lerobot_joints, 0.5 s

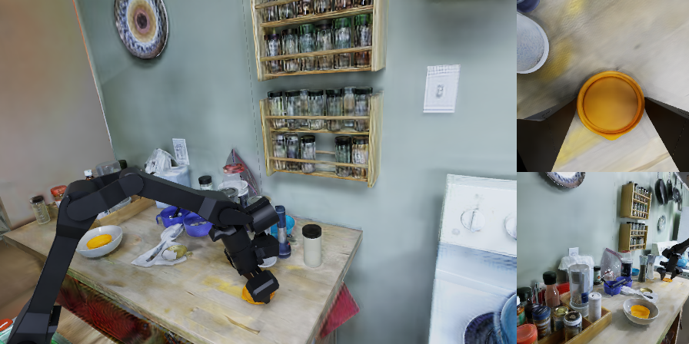R joints -33 123 88 -41 0 0, 386 -248 14, 21 -13 -97, -54 -84 0, 79. Camera -83 -604 533, 77 53 -35, 53 -84 -10
{"j1.pos": -32.7, "j2.pos": 122.8, "j3.pos": 88.5, "j4.pos": -41.1, "j5.pos": 0.0, "j6.pos": 0.1, "grip.pos": 92}

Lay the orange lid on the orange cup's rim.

{"j1.pos": -32.6, "j2.pos": 122.8, "j3.pos": 88.3, "j4.pos": -41.0, "j5.pos": 0.0, "j6.pos": 0.1, "grip.pos": 80}
